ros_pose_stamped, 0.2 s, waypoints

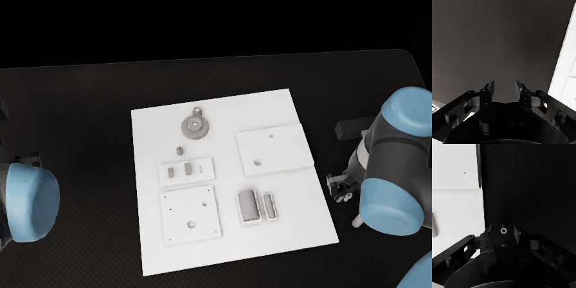R 454 -280 38, 0 0 -100, 16 -99 0, 41. L 422 331 141, 0 0 -100, 28 -96 0, 42. Camera 153 -8 760, 50 0 -87, -1 -100 0
right_pose: {position: {x: 0.4542, y: -0.2805, z: 0.0379}, orientation: {x: -0.997, y: -0.078, z: -0.002, w: 0.001}}
right_gripper: {position: 0.0412}
left_pose: {position: {x: 0.4218, y: 0.3310, z: 0.1409}, orientation: {x: 0.990, y: 0.144, z: -0.001, w: 0.001}}
left_gripper: {position: 0.0423}

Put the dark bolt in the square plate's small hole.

right_pose: {position: {x: 0.4541, y: -0.2803, z: 0.0375}, orientation: {x: -0.997, y: -0.078, z: -0.002, w: 0.001}}
right_gripper: {position: 0.0012}
left_pose: {position: {x: 0.4217, y: 0.3311, z: 0.1409}, orientation: {x: 0.990, y: 0.144, z: -0.001, w: 0.000}}
